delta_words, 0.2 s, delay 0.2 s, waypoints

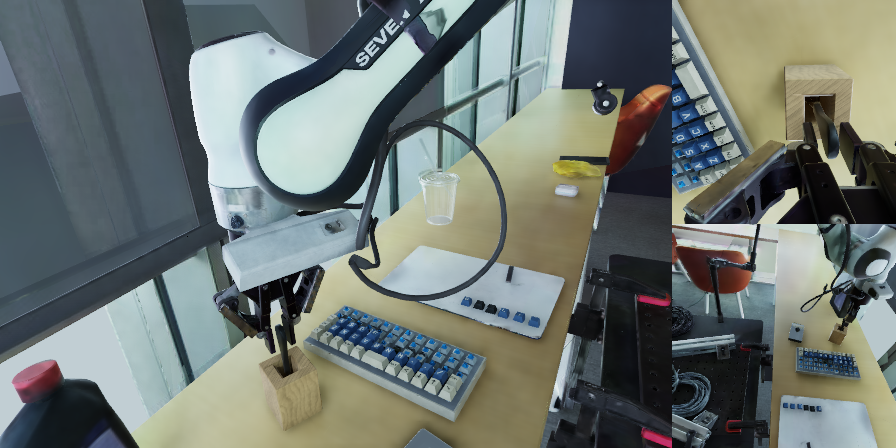R -102 335 411, -2 100 1, -86 -1 -52, 24. Camera 450, -4 41 91, 100 9 0

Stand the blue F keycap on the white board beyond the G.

R right 15 up 45 away 25 cw 10 tipleft 1 open 1
